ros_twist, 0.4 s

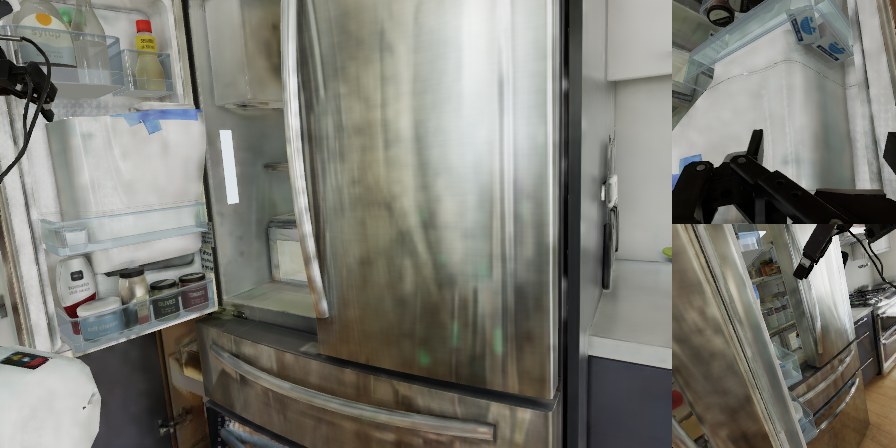R 330 401 485, 63 39 -67, -53 85 0, 88. Camera -123 -424 394, 87 46 -16, 45 -89 -7

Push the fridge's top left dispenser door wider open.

finished: true
